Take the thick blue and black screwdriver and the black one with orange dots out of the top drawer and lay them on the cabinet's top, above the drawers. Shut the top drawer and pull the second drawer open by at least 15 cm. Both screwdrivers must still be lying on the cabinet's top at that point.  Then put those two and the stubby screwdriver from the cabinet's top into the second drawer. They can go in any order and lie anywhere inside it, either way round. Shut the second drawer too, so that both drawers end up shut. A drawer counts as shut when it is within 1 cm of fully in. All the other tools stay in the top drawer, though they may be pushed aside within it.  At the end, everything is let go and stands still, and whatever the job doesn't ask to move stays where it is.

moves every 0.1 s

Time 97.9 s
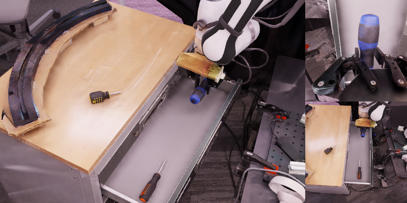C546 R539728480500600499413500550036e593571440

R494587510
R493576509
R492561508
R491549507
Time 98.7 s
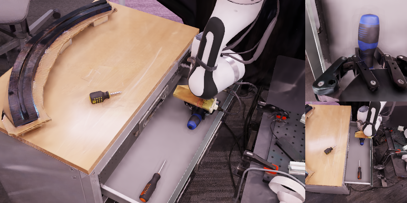C546 R538758481502600500413502549036e571592453

R495504504
R495502504
R497502503
R499502503
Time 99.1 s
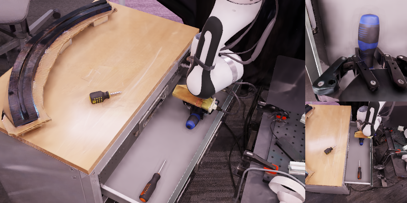C546 R537758482500600499413501549036e571593454

R500502502
R501502501
R501502500
R501502500
R501502500
R501502500
R501502500
R501502500
R501502500
R501502500
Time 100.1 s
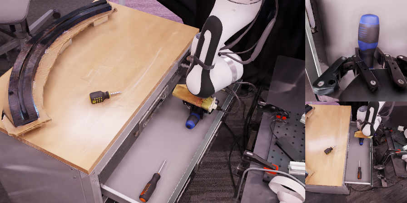C546 R537758482500600499412500548036e571593455

R501502500500500500518
R501501500500500500518
R501501500500500500518
R501500500500500499511
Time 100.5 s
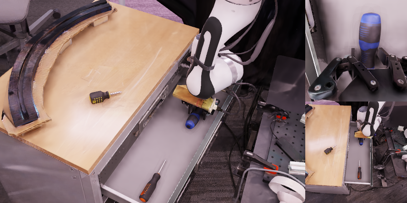C546 R537760482500600500413500548053e570593455

R500483499
R499465499
R498437498
R499413493
